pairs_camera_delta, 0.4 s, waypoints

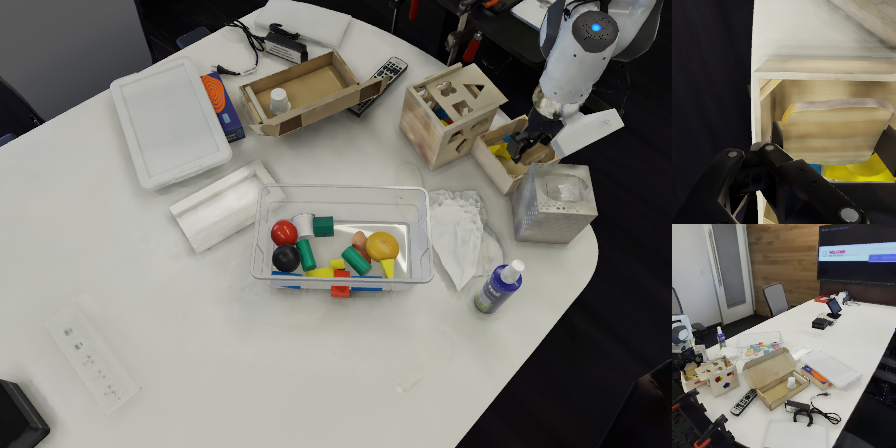R 419 -156 1071, 7 43 90, -89 44 -14, 68. Camera 941, 0 -46 -89

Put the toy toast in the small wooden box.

position x=-5 y=+21 z=+16 rotation rx=-5.5 ry=+0.3 rz=-0.4 grip=-40
